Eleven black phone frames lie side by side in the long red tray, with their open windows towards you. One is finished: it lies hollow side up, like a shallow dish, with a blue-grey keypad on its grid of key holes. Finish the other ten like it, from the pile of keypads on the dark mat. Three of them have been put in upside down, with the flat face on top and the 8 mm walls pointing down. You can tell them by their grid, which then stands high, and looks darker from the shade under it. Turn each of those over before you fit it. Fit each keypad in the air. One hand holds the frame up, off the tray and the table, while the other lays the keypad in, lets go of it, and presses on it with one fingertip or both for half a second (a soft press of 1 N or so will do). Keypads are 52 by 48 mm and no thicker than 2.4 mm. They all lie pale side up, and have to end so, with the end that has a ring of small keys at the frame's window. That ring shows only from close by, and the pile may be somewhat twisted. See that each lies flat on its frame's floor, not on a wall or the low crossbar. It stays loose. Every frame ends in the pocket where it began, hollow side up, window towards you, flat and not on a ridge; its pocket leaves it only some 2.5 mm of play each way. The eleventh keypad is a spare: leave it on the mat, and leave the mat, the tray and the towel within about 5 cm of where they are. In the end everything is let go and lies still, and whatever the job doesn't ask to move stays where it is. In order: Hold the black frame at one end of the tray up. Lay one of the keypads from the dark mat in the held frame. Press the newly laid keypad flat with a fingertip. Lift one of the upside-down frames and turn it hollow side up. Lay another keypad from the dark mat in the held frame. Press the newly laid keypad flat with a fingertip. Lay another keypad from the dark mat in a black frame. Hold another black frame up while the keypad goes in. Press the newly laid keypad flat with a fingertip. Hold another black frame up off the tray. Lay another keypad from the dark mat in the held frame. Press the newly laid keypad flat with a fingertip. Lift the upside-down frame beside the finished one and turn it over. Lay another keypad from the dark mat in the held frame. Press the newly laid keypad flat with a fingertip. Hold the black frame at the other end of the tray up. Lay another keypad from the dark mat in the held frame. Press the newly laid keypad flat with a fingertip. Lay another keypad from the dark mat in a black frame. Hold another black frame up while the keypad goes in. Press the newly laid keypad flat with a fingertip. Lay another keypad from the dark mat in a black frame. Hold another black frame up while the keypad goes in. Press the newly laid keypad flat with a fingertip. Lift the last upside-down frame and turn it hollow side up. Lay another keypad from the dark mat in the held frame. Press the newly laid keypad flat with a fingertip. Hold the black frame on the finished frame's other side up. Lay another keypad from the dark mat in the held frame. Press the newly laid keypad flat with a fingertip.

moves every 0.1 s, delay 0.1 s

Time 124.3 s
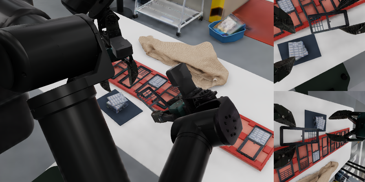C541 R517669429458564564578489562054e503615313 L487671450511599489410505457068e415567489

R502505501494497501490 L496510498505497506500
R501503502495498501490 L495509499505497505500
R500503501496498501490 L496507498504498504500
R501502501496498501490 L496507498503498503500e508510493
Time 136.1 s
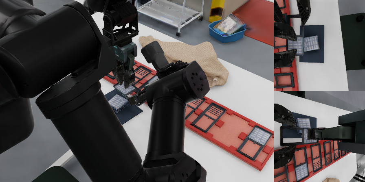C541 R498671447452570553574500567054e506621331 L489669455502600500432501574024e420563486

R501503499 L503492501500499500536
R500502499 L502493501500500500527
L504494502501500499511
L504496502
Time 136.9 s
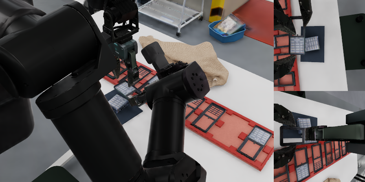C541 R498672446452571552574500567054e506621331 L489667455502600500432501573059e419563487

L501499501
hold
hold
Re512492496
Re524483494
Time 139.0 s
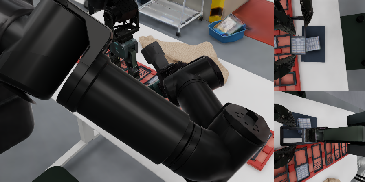C541 R498672446452571552574500567054e532596332 L490666455502600500432501573059e419563487

hold
hold
R506500497499503499490 L499500499
R512500495497507499490 L498500498500499500500
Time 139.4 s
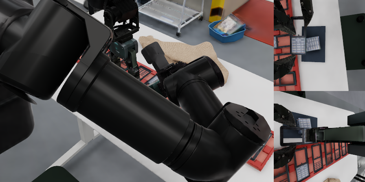C541 R499672446454571553575500566054e532595332 L489666455502600500432501573059e419563487

R521499491494512498490 L497500496500497500500
R527499489493515498490 L495500494500496500500
R529498488494516497490 L493500492499496501500
R530499487494517497490 L493501491499496501500
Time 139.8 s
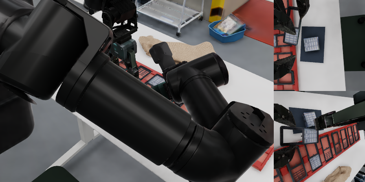C541 R510672442468578554587503549054e533593328 L488666453502600501428501570059e418563488

R529499487495517498490 L494503491499496501500
R530499487496518498490 L493504491499497501500
R530499487497518498490 L494506492500497500500
R530499487497518498490 L494509493500497500500
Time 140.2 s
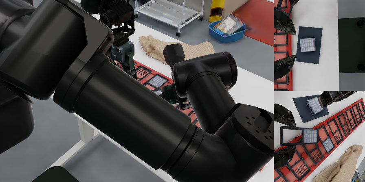C541 R523672437485582555597502524054e533590324 L486667451502600501425501566059e417565488

R530500486498518498490 L493511493500498501500
R530500487499518498490 L494512494500498501500
R530501486500519498490 L495512494499498501500e498513499
R531501486501519498490 L496512493499498501500e498514499
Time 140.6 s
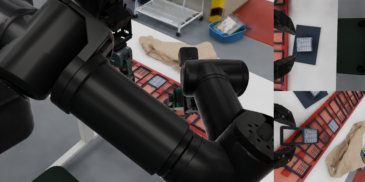C541 R536672432503583556600499497054e532589319 L484672449501600501423500563059e417567488

R531503485501518498490 L497512495
R531504486502518498490 L497512496500498500500
R531506486503518498490 L497512495
R530508484503518499490 L496512494499499501500
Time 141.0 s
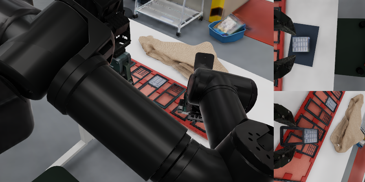C541 R549673427521580556595496470054e530588315 L483676448501600501421500561059e416571487

R530509484504518499490 L498510495
R528509485505517498490 L499508497
R517508489503510499490 L500505497
R512508491502508500490 L500505498
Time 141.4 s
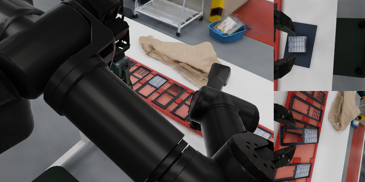C541 R560676422534576555587497450054e528588311 L483679448500600501420500560059e417573487

R515505494503509499490 L500504498
R513507493503508499490 L499504498
R510506494503506499490 L500503497
R508504495502505499490 L500503497
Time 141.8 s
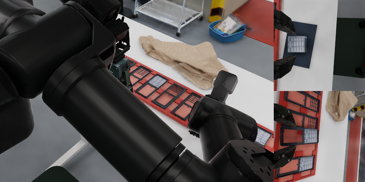C541 R566677419542573554580498441054e526589310 L483680448500600501420500560059e417573487

R506504496502504500490 L500503497
R505504498502503500490 L499503498
R505505497501503500490 L499503498
R505504498502503500490 L500502498
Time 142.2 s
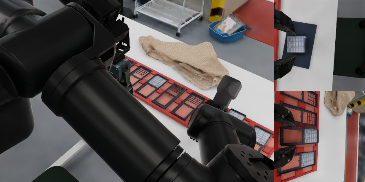C541 R568679418545572553577499437054e525590309 L483680448500600501420500560059e417574486

R506503498502503500490 L500502498e498507500
R503503498 L500502497e497506500
L499502497
hold
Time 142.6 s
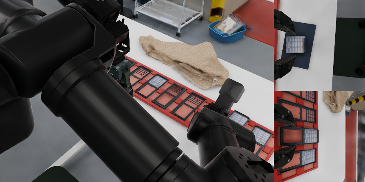C541 R570680417546571553576500435054e525591309 L483681447500600500420500561059e417575486

hold
hold
R499502500 L500500500500500500482
R499505500 L500500500500500500482
R498508500500499499490 L500500500500500500486
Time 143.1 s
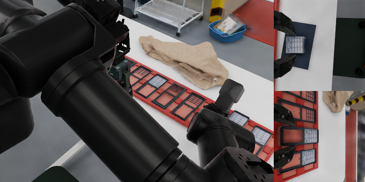C541 R570680418546571554576500435054e525592309 L483681447500600500420500560047e417575486

R498511499 L500500500500500500495
R498510499
R499506499
R499502500
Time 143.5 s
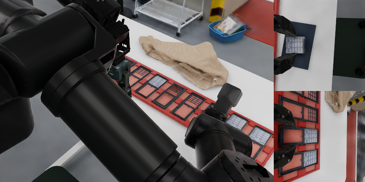C541 R570683417546570554576499435054e524593310 L483681447500600500420500560046e417575486

L499500501500500500506
R499501500500500500514
R499500500500500500514
R499497500500500500512
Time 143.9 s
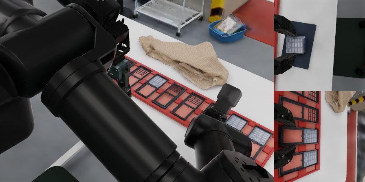C541 R570683417546570554576500435062e524593310 L483681447500600500420500560046e416575486

R499494500500500500505
R500488499
R501483499
R492484508
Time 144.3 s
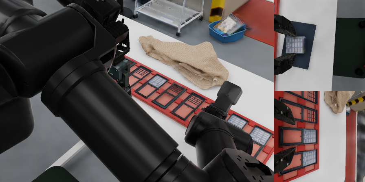C541 R570679417546570554576500435067e524592310 L483681447500600500420500560046e416575486

R482489516
R475496523
R475502522
R478504520
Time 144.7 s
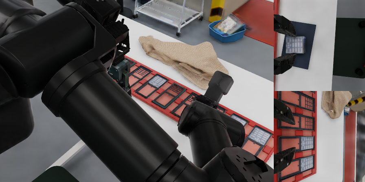C541 R562677424547570554576499435067e524594311 L483681447500600500420500560046e416575486

R483502516500500501500
R490500510
R493503507
R494507506
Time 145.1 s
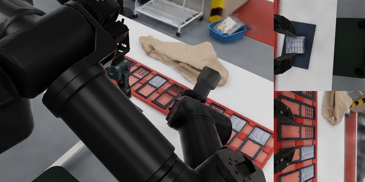C541 R557678429546571554576500435067e523599315 L483681447500600500420500560046e416575486

R494509505
R496507504
R497506503
R498503502
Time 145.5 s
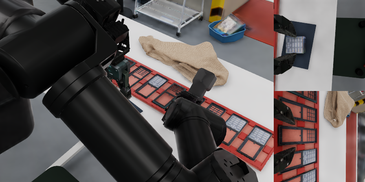C541 R555682430546571554576500435067e522602316 L483681447500600500420500560046e416576486

R500504501 Le498505500
R501506500 Le498505500
R500506500
R499503500
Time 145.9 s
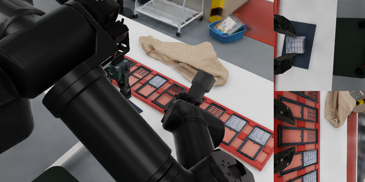C541 R555683430546571554576500435067e521603317 L483681447500600500420500560046e416576486

hold
hold
hold
hold
hold
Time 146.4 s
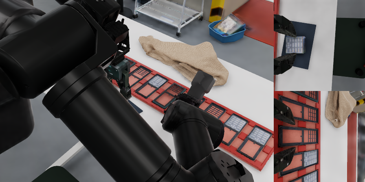C541 R555684431546571554576500435067e521603317 L483681447500600500420500560046e416576486

R500500500500500500474 L500498500
R500500500500500500474 L500496500
R500499500500500500479 L501491500
R500499500500500500487 L501487501500502499500
